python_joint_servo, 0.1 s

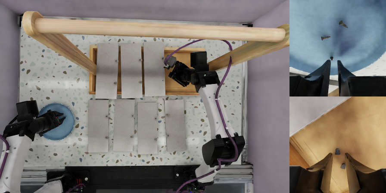R joints 4 130 105 -50 -22 -53, 476 -230 32, 21 40 -89, 87 -50 -2, 22. L joints 12 98 58 -50 0 -104, 294 329 27, 0 -1 -100, 90 44 0, 14. Camera 378 -20 900, 1 -6 -100, -2 -100 5
right.servo_j([0.068, 2.274, 1.835, -0.870, -0.388, -0.922])
right.gripper.move(0.022)
left.servo_j([0.207, 1.712, 1.016, -0.871, 0.002, -1.820])
left.gripper.move(0.014)

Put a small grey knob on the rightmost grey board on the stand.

right.servo_j([0.072, 2.272, 1.837, -0.871, -0.389, -0.922])
left.servo_j([0.204, 1.713, 1.020, -0.891, -0.007, -1.825])
